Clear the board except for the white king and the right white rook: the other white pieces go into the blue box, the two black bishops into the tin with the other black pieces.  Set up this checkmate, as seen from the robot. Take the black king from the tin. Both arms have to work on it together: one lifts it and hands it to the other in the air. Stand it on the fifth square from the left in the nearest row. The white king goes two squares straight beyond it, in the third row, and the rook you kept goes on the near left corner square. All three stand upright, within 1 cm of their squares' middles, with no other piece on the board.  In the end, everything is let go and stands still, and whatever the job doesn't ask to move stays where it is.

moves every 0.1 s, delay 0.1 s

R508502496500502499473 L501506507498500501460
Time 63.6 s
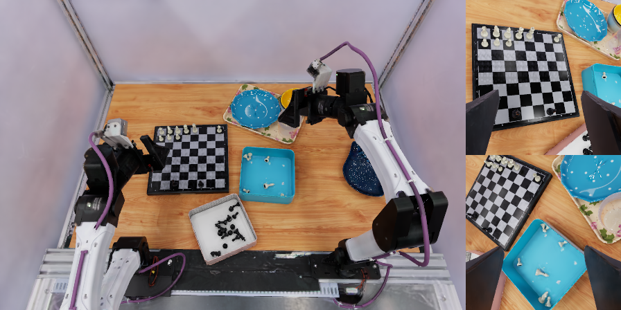C560 R539674386435550557575537554087 L441678359526532591592464487086

R517504491499505498473 L501511514495500502460
R534507481499512494481 L502523529489501506460
R550504474500518491500 L503530542485502509478
R561501469502524488500 L503530552483502513482
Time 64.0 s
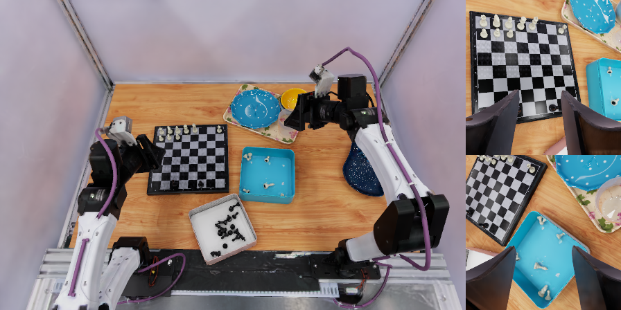C560 R543678382439554558579537549060 L442686363526543586593463490039

R564502469502527486500 L502522557484503515493
R564508470500529484500 L501514558486503517500
R563513472497530484500 L500512556485504517500
R564515472496531484500 L500517552482504518500
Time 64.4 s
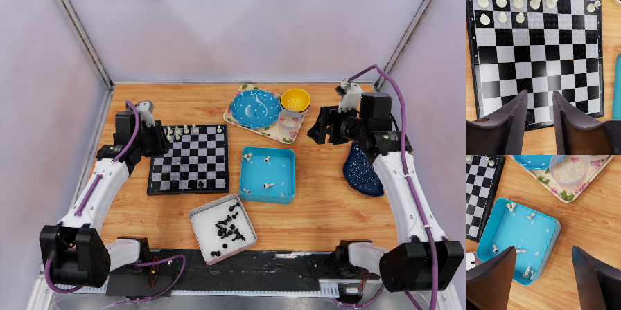C560 R561679372462558572592526528060 L443700379522567570596473496026

R566515471496532484500 L500525548478504518500
R567514469496532485500 L500530544477504518500
R567512468497531485500 L499532541477504517500
R562510471497527487500 L498528534480503515500
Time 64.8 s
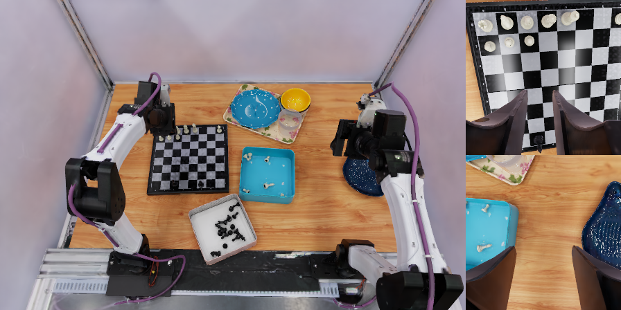C560 R579683363492564577599513499060 L445709397513584553599487497026

R555510473497523489500 L497523529483503513500
R542507480498516491500 L497514517487502510500
R530505486498510493500 L498506510491502508500
R517502492499505495500 L498499501494502505500
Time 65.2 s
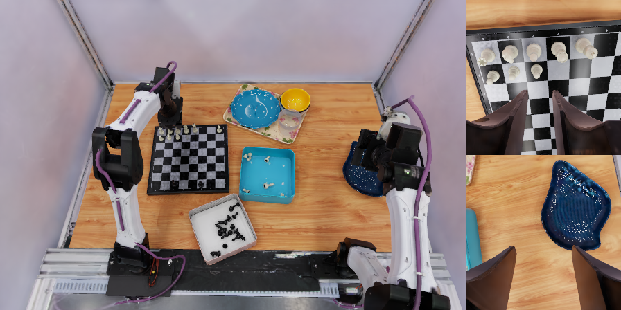C560 R593686356515566574597504477060 L445719408505592538600496497026

R510500497500502496500 L499495498497502504500
R506500498500501497500 L500493498499502503500
R506499499 L500493499500502503500
R506498499 L500493500500502502500
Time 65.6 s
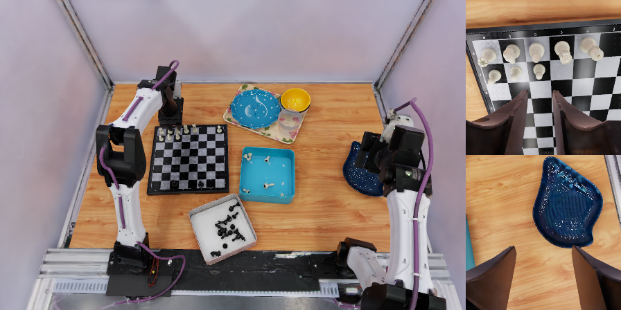C560 R596687355518566573597502475060 L444720408503594534600498496026

R505497499 L501493501
R504497500 L501493501
R503498500 L501495502
R502499501
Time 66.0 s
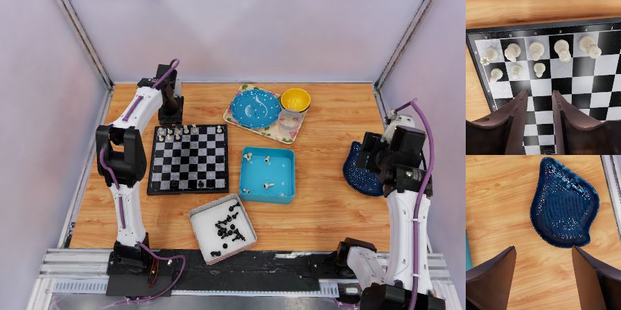C560 R597687354519566573597501474060 L445718408502594535600499495026

R501499501
L499502500
hold
hold
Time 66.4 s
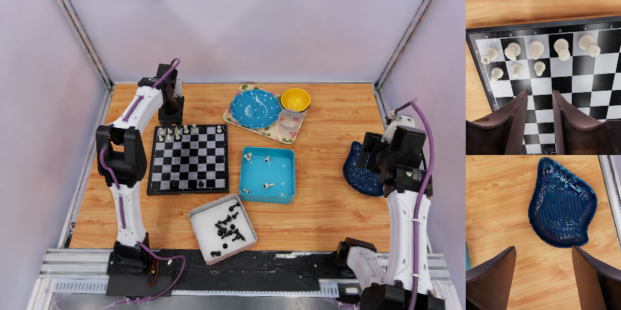C560 R597686354520565573596500474060 L445718408502594534600500494026

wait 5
L499507501
L498514502
L498524502
L498534501
L498535500
L499530501
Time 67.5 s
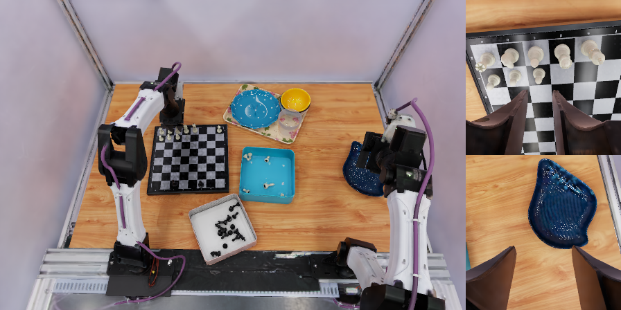C560 R597686354520565573596500474060 L445723408502594534600500494026

L499521502
L499514502
L499510501
L499508500
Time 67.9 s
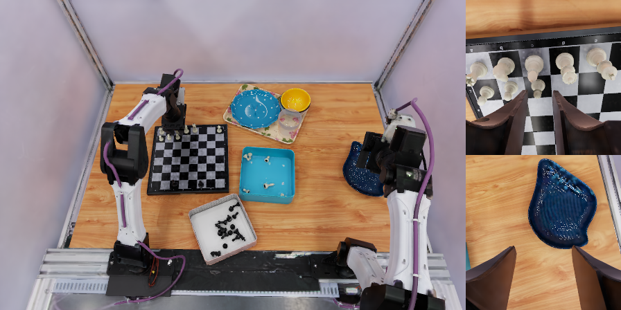C560 R597686354520565573596500474060 L445729409502594534600500494026

L499507498
L499507497
L498507497
L498507496
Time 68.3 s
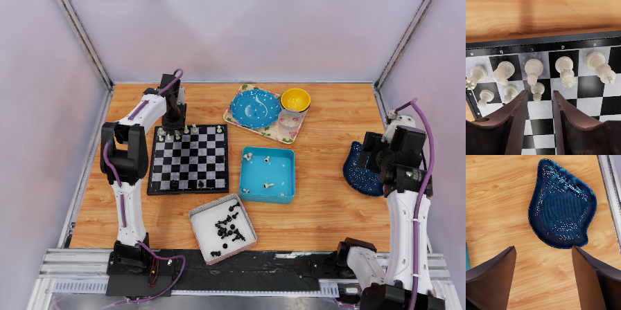C560 R597686354520565573596500474060 L445729409502593535600500494026

L498506496
L499504498
hold
hold
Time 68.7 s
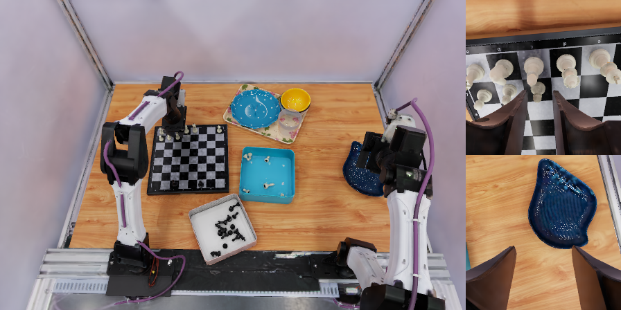C560 R597686354520565573596500474060 L445731408502594534600500494026

hold
hold
hold
L499500500500500500474
L499499500500500500474
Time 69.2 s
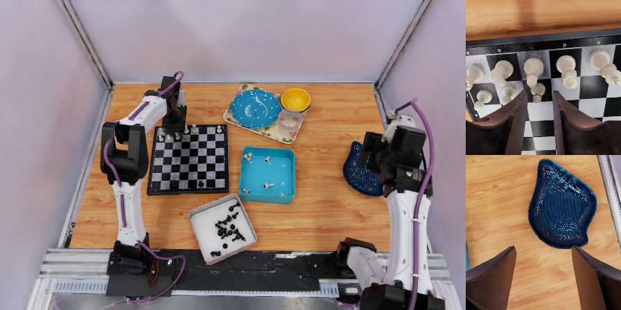C560 R597686354520565573596500474060 L445731408502594534600500494021

L499499500500500500483
L499499500500500500493
L499499500500500500493
L499499500500500500493
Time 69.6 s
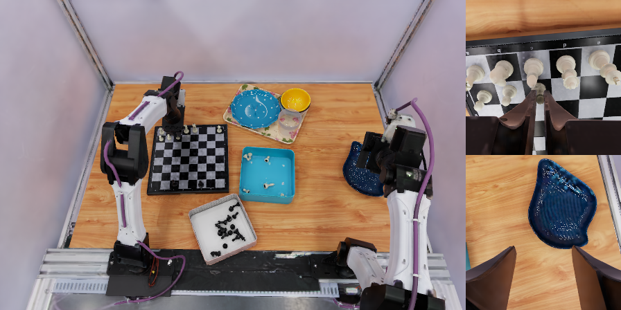C560 R597686354520565573596500474060 L445731408502594534600500494007

L499491498
L499482497
L503465492500502500493
L507447487500505500493
L531440480502512500493
L554436474504518499493
L575447467504524499493
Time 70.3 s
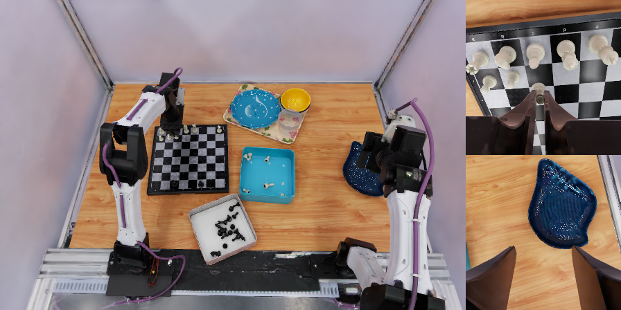C560 R597686354520565573596500474060 L447723404503595531599501488007

L589460464504528499493
L589473465503528499493
L584479466502528498493
L581480468502527498493
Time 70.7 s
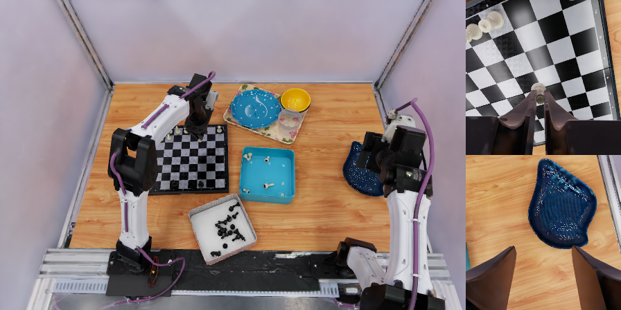C560 R597686354520565573596500474060 L474718394511595530592502460007

L582481470502527497493
L584487469501526498493
L583495466499525499493
L575504466498522500493
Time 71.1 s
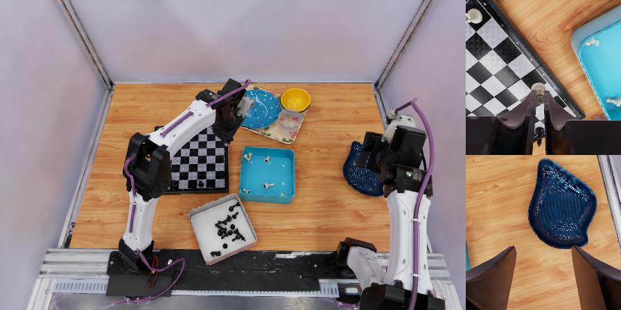C560 R597686354520565573596500474060 L496713388521593530580502440007

L566508468498518501493
L549516474498511500493
L538522480499506500493
L522530487
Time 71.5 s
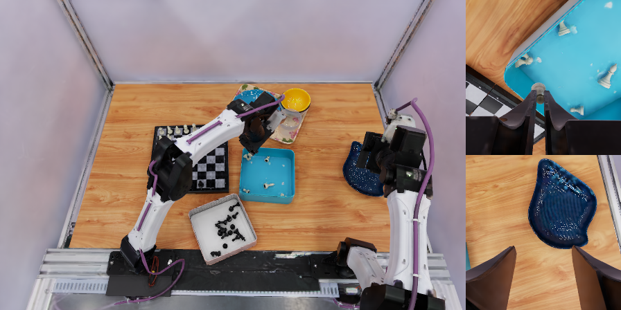C560 R597686354520565573596500474060 L515718379524594524567501426007

L515535493
L510535495
L510529497
L512519499501499497493
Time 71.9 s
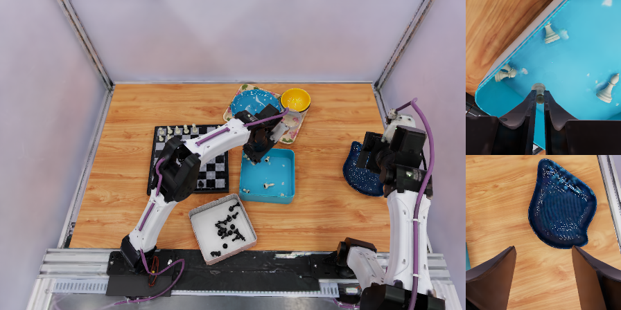C560 R597686354520565573596500474060 L517729377523595522566501425007

L512512499501499497493
L511507497501499497493
L508505495
L507503494
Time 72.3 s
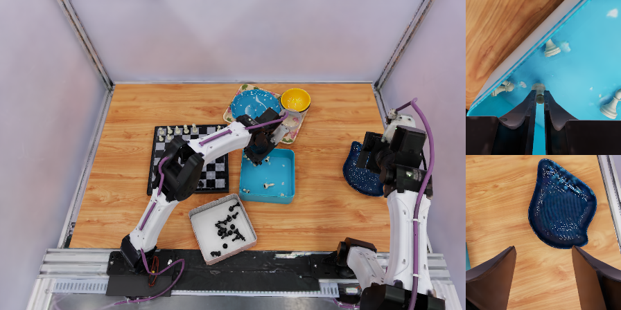C560 R597686354520565573596500474060 L518733378525594523566501425007

L506501494
L507499494
L507499494
L506499494
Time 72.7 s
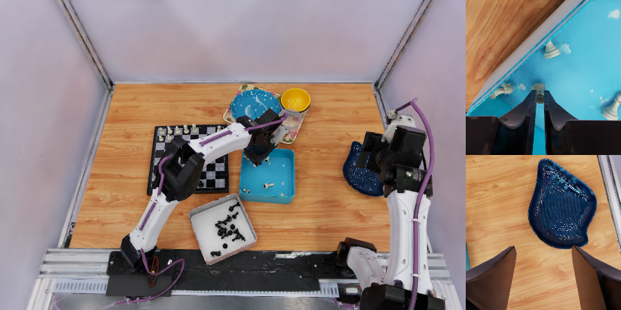C560 R597686354520565573596500474060 L519734378525594524566501425007

L505500494
L503499496
hold
hold
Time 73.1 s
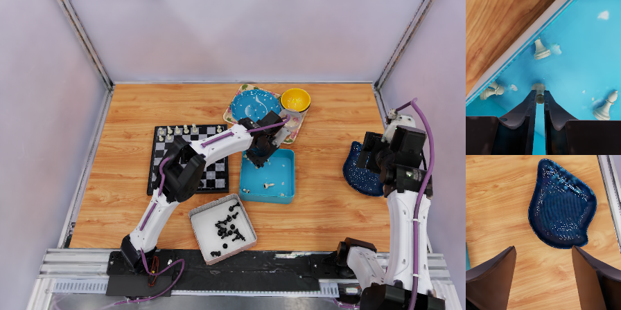C560 R597686354520565573596500474060 L520734377526594523566500425007

L499498501
L499498501
L499498501
L499499501
hold
L499499501
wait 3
L499498501500500500519
L500497500500500500519
L500488500500500500517
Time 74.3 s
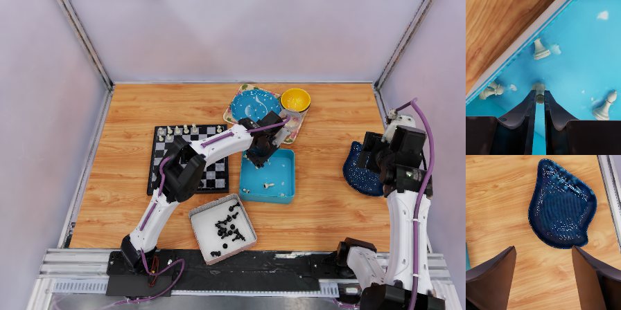C560 R597686354520565573596500474060 L520734377526594523566500425016

L499479499
L498461499500498500500
L499443500501497499500
L482432507502490498500
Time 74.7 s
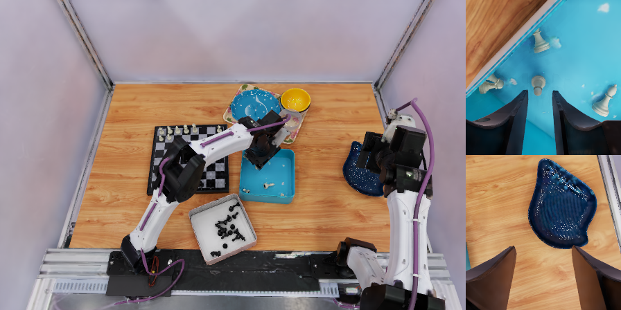C560 R597686354520565573596500474060 L519731376524595522567500425025

L461429510502484498500
L432446515500478500500
L413461524501472501500
L403482527500469502500
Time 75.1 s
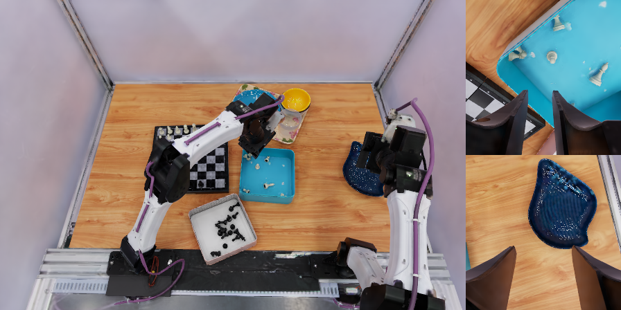C560 R597686354520565573596500474060 L511715379525593526575498434025

L404496527499468503500
L411500527501469502500
L416499529503469501500
L417495530504470500500
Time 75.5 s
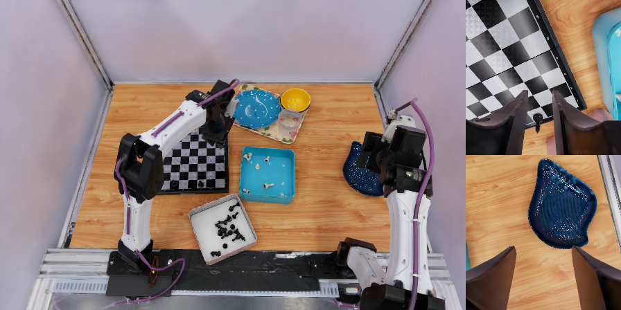C560 R597686354520565573596500474060 L481715386512595528592499462025

L416492533505471500500
L419494533505475500500
L421498530505478501500
L433505526504485501500
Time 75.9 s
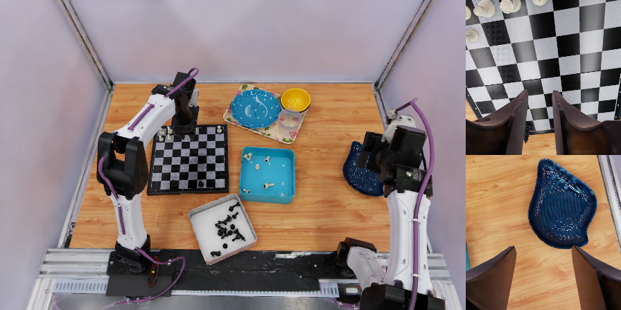C560 R597686354520565573596500474060 L454715396504595532600499490025

L444511524503491501500
L464524523502497501500
L479539523
L492545520499503501500
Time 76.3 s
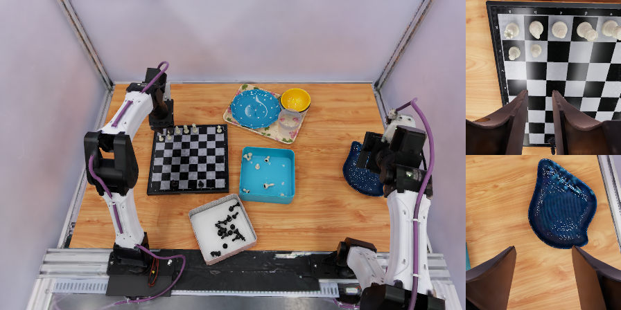C560 R597686354520565573596500474060 L437717403499593536600500505025

L497543516499503501500
L499531513
L499520512
L499512510
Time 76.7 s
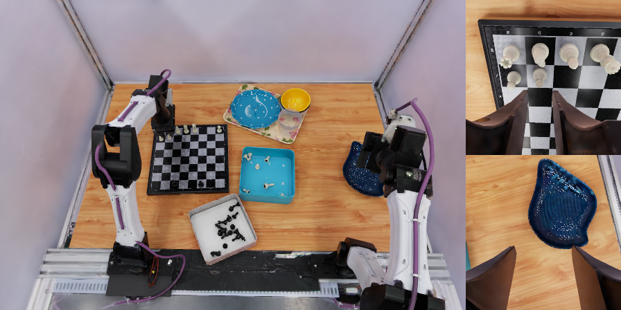C560 R597686354520565573596500474060 L436728406498594534600500504025

L498511506
L498511503
L498511501498502501500
L498511501498502501500
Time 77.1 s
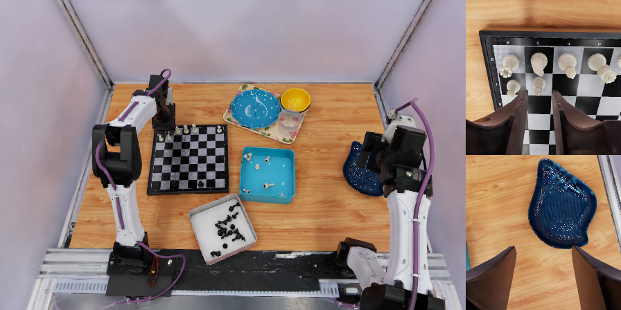C560 R597686354520565573596500474060 L436728408498593537600500504025

L498511500498502501500
L498509501
L498504501
hold
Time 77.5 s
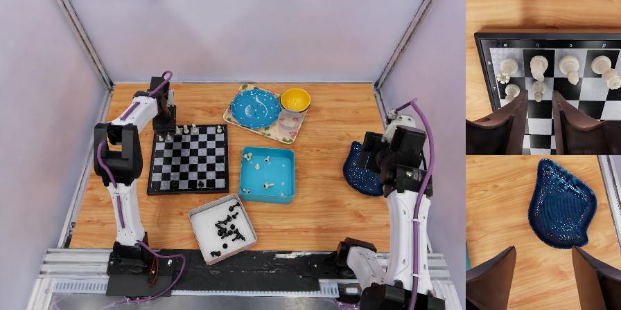C560 R597686354520565573596500474060 L436731408498594534600501502025

L499498501
L499498501
L500498501
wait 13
L500499500500500500474
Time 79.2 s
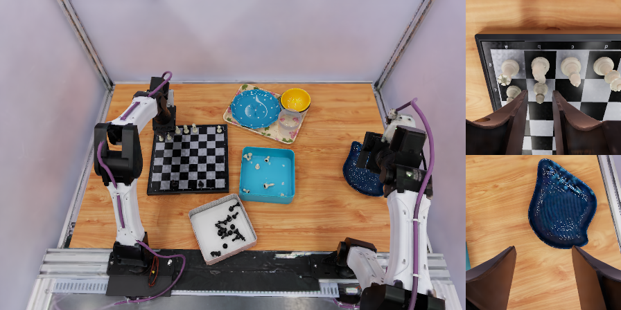C560 R597686354520565573596500474060 L436731408498594535600501502025

L500499500500500500474
L500499500500500500484
L500499500500500500493
L500498500500500500493
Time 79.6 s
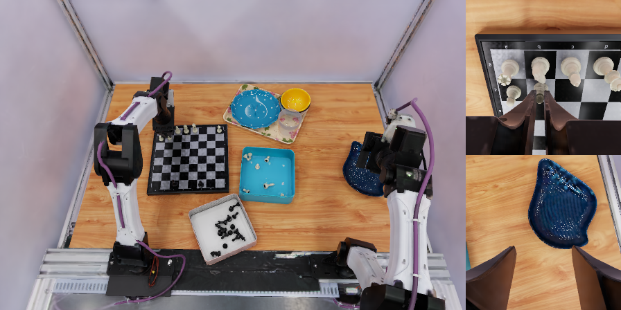C560 R597686354520565573596500474060 L436731408498594535600501502008

L500498500500500500493
L500489498
L500479497
L506461491500504500493
L512446485501507500493
L537444474501514499493
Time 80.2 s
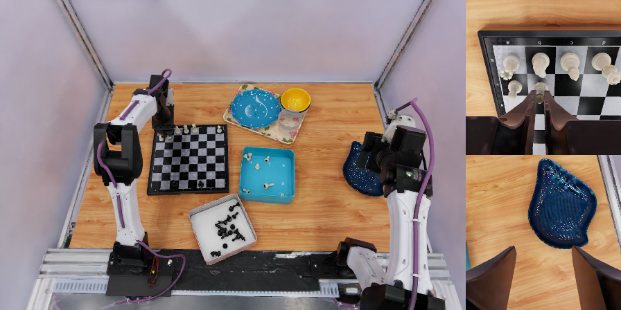C560 R597686354520565573596500474060 L436726407499594533600501501008

L559448465502521500493
L582465459501528500493
L591482456499531500493
L587498453497532501493
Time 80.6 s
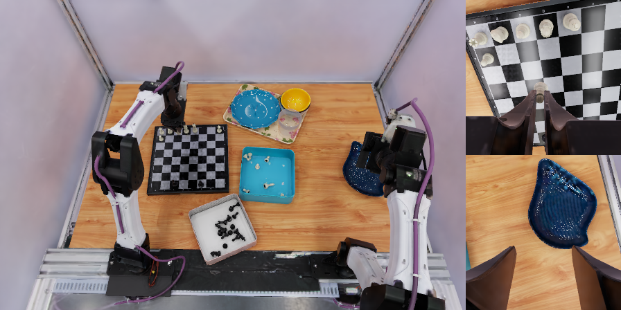C560 R597686354520565573596500474060 L453712400506593537599501483008

L580506453496531502493
L577506454497531502493
L578502457498531502493
L580502458498530501493
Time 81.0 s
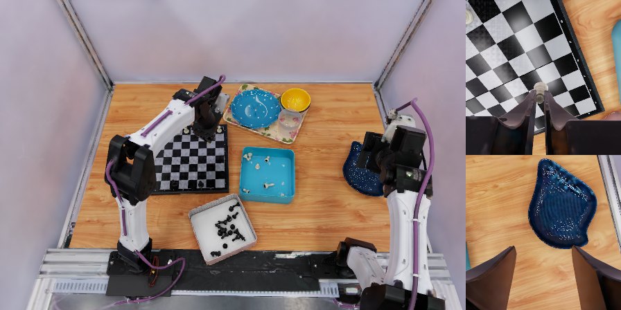C560 R597686354520565573596500474060 L480712388517593532588500453008

L582502461498529501493
L578509465498525502493
L572517465498522503493
L554528470497515504493
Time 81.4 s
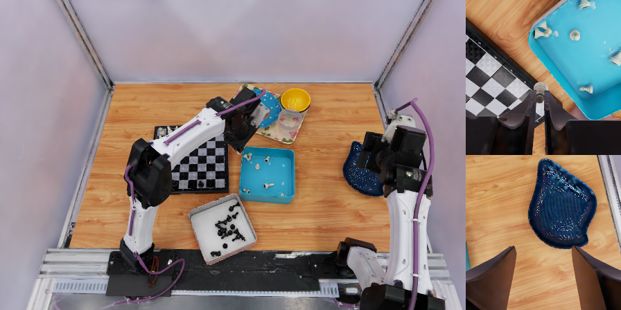C560 R597686354520565573596500474060 L506711377526592527572500430008

L541535476497510503493
L523544486498505503493
L514549494
L508547499
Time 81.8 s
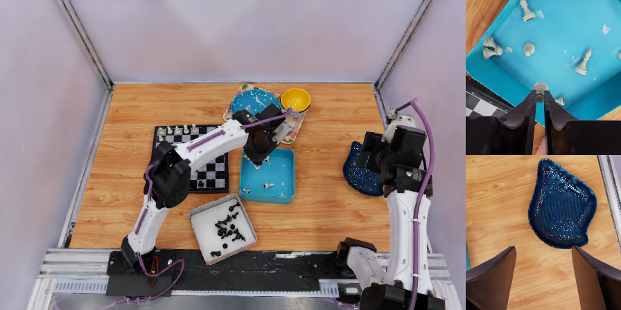C560 R597686354520565573596500474060 L518719370527594522563500423008

L504545498
L505537499
L504530499
L504522499
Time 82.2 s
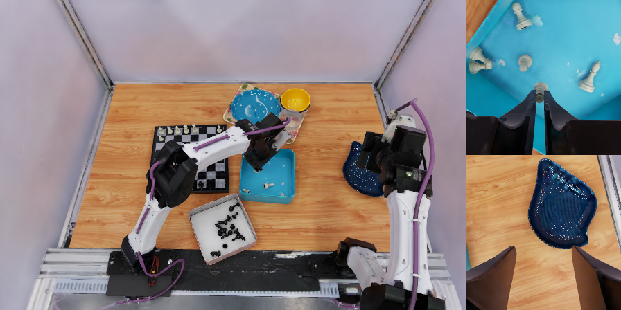C560 R597686354520565573596500474060 L519728370527594522563500422008

L503518498
L501516496
L500516495
L499516494
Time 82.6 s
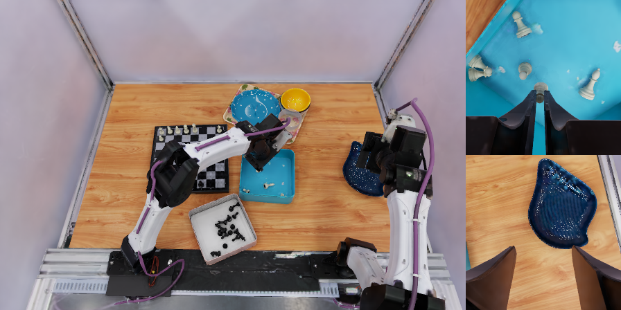C560 R597686354520565573596500474060 L520729371528593523563500422008

L499515494
L500510495
L501504497
L502499499
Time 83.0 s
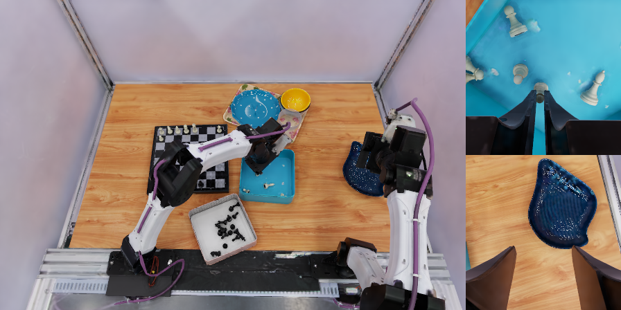C560 R597686354520565573596500474060 L519734369526594521563500422008

L501497501
L500498501
L499498501
L499498501
L499498501
L499498501
L499498501
L499498501
L499498501
L499498501
L499498501
L500498500
L500498500
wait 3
L500497500500500500519
L500497500500500500519
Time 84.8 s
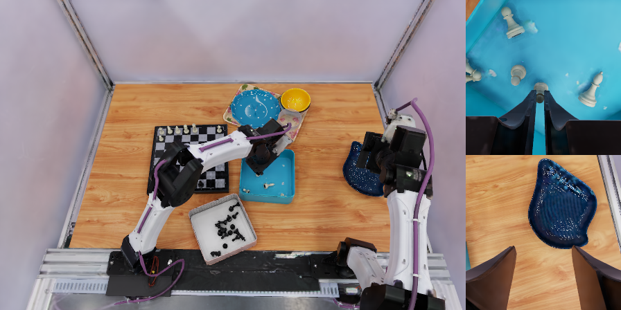C560 R597686354520565573596500474060 L520734369526594522563500422008

L499488500500500500517
L499480499
L499463499500498499500
L500445501501497498500
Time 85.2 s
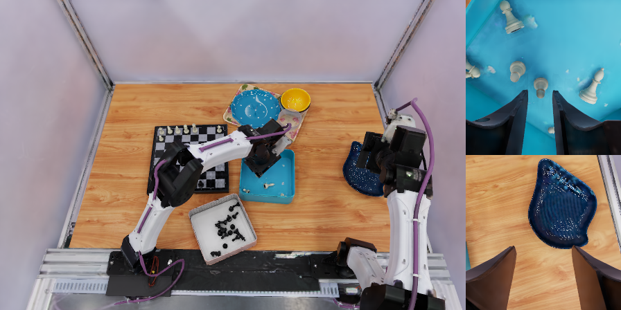C560 R597686354520565573596500474060 L518733368524595520563500422025

L486432507502492497500
L468426511503487498500
L442443517502480499500
L422461526501475500500
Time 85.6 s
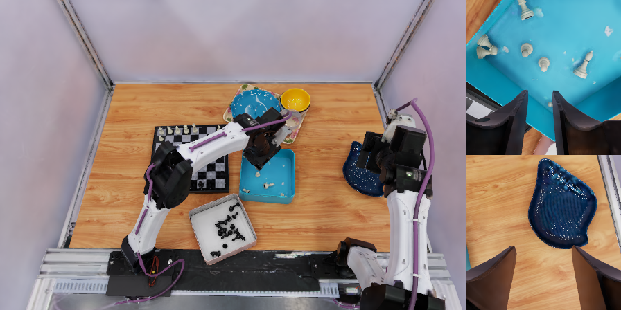C560 R597686354520565573596500474060 L516718369525594523567500426025

L411483531500472500500
L407500529498471502500
L413506528498471501500
L420504530500472500500
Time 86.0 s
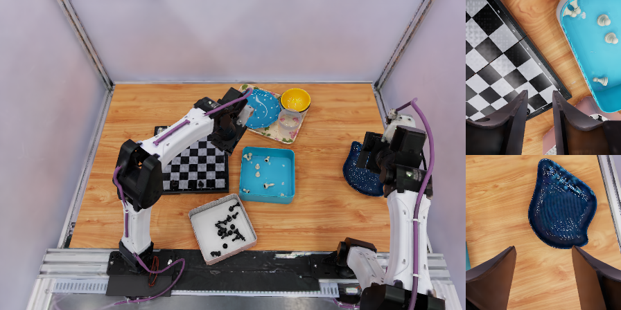C560 R597686354520565573596500474060 L489711378517594528585500448025

L422500532503472499500
L422497533504472499500
L421497533504474499500
L420499533504475499500
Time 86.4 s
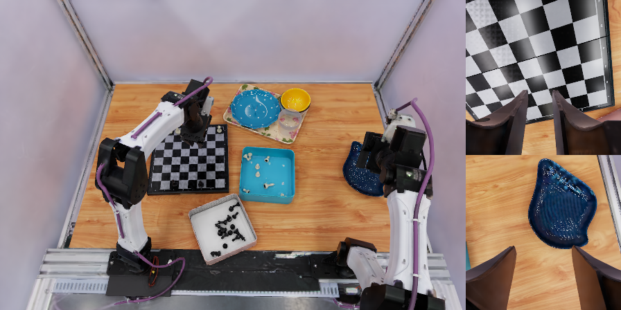C560 R597686354520565573596500474060 L463713387507595531597501475025

L424503532503479499500
L428506531502482499500
L441513530502489499500
L453520531501495499500
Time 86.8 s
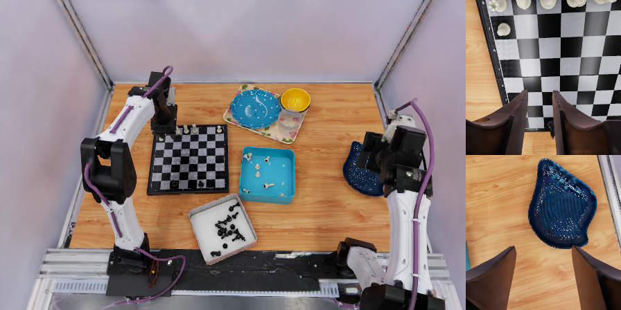C560 R597686354520565573596500474060 L439713395499594533600501501025

L472532530
L486540530501503499500
L496537527503504499500
L500533524503504499500
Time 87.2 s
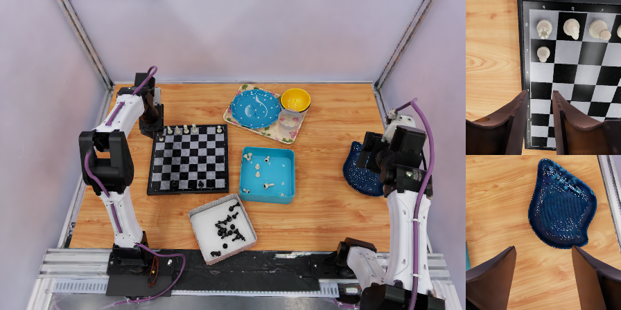C560 R597686354520565573596500474060 L428722401496595532600502506025

L500524519503503498500
L500522514502503498500
L500519509500503498500
L500516506500503499500
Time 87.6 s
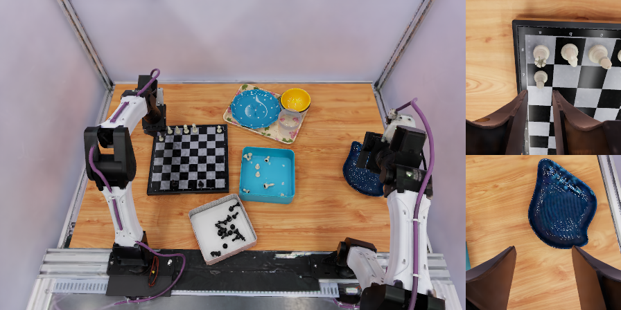C560 R597686354520565573596500474060 L428727406496594535600502505025

L499514503499503499500
L499513502
L499513501498502499500
L499513500498502499500
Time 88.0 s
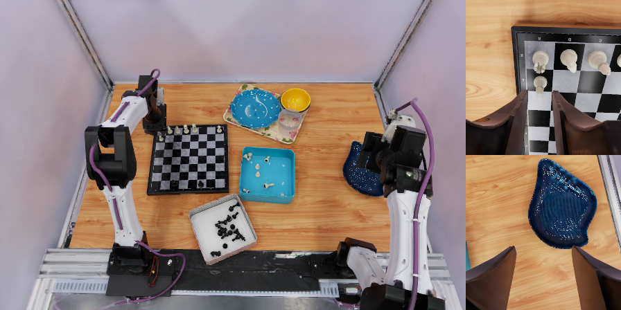C560 R597686354520565573596500474060 L428727407497593536600502505025

L499512500498502499500
L499508500
L499503500
hold
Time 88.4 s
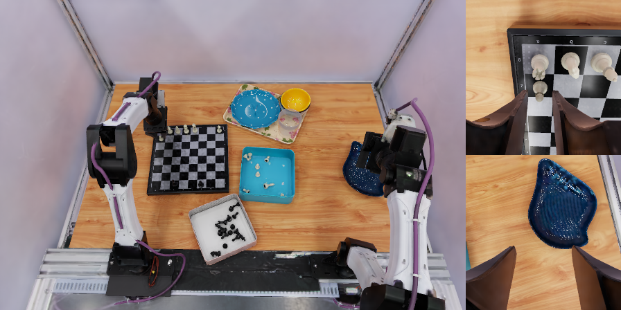C560 R597686354520565573596500474060 L428731407498594534600501503025

hold
hold
hold
L500499499500499500474
